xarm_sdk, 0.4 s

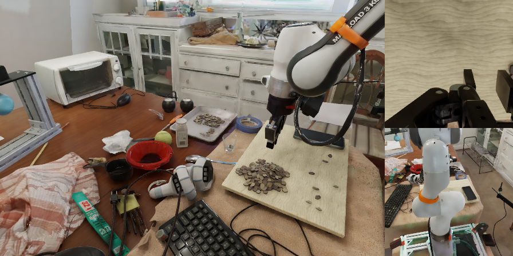R 482 -106 93, 1 -1 -100, 6 100 -1, 27. Camera 382 535 501, 46 -73 -51, -85 -53 0
arm.set_servo_cartesian([482.3, -105.9, 92.6, -179.6, 0.8, 176.4])
arm.set_gripper_position(259)

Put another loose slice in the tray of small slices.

arm.set_servo_cartesian([393.2, -88.7, 99.7, -179.6, 0.8, 175.4])
